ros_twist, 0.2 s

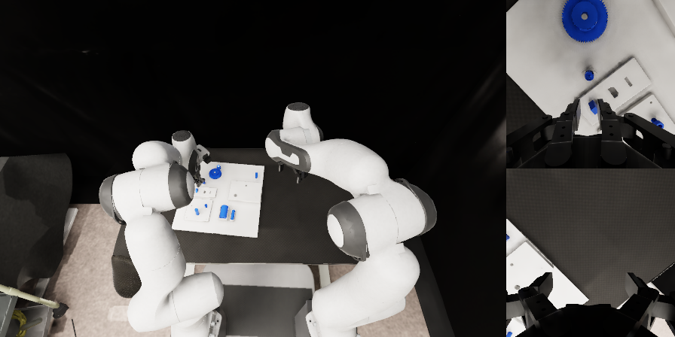R 491 -109 233, -16 -1 -99, -68 -72 12, 85. L 562 305 68, 1 -1 -100, -68 -73 0, 22. Camera -154 41 1202, 57 0 -82, 0 -100 0

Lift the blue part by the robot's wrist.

right_twist: {linear: {x: 0.091, y: 0.078, z: -0.055}, angular: {x: 0.09, y: 0.09, z: 0.42}}
right_gripper: {position: 0.085}
left_twist: {linear: {x: 0.001, y: -0.002, z: 0.013}, angular: {x: -0.01, y: 0.00, z: -0.48}}
left_gripper: {position: 0.022}
